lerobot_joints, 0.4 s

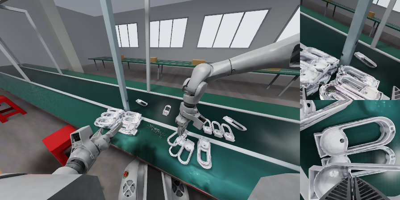R joints 49 -47 -132 -118 -36 56 39, 227 -175 116, -1 0 -100, -61 79 0, 4. L joints 141 -17 -10 -168 -17 31 -12, 215 256 207, 94 -2 -35, 10 -95 30, 119. Base. Camera -117 26 611, 84 0 -55, 0 -100 0
{"right_j1.pos": 49.3, "right_j2.pos": -47.2, "right_j3.pos": -132.1, "right_j4.pos": -118.0, "right_j5.pos": -35.7, "right_j6.pos": 55.9, "right_j7.pos": 39.5, "right_grip.pos": 3, "left_j1.pos": 141.1, "left_j2.pos": -17.2, "left_j3.pos": -9.8, "left_j4.pos": -168.0, "left_j5.pos": -16.7, "left_j6.pos": 30.8, "left_j7.pos": -12.3, "left_grip.pos": 99, "forward.pos": 0.0, "left.pos": 0.0, "turn_left.pos": 0.0}

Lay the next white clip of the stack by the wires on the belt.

{"right_j1.pos": 51.1, "right_j2.pos": -49.8, "right_j3.pos": -136.7, "right_j4.pos": -113.3, "right_j5.pos": -26.3, "right_j6.pos": 50.0, "right_j7.pos": 45.2, "right_grip.pos": 0, "left_j1.pos": 141.1, "left_j2.pos": -17.2, "left_j3.pos": -9.8, "left_j4.pos": -168.0, "left_j5.pos": -16.7, "left_j6.pos": 30.8, "left_j7.pos": -12.3, "left_grip.pos": 99, "forward.pos": -0.1, "left.pos": 0.0, "turn_left.pos": 0.0}
